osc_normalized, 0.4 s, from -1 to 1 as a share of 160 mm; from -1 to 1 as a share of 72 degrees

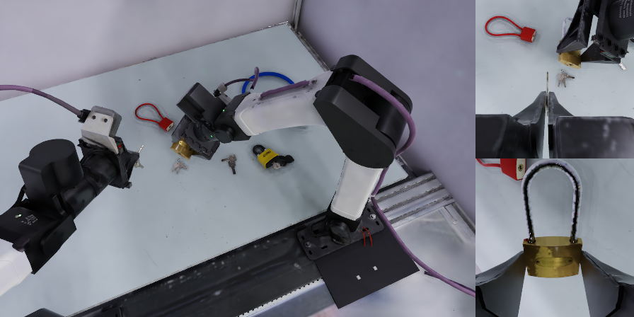R 337 -38 65, 60 24 -76, -53 -59 -60, 57. L 276 77 177, 72 -59 -36, -64 -77 0, 1. Camera -111 -10 700, 48 -18 -86, -37 -93 -1

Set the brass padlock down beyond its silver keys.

[0.033, 0.058, 0.105, 0.139, -0.122, -0.001, 0.63, 0.000, 0.000, 0.000, 0.000, 0.000, 0.000, 1.00]
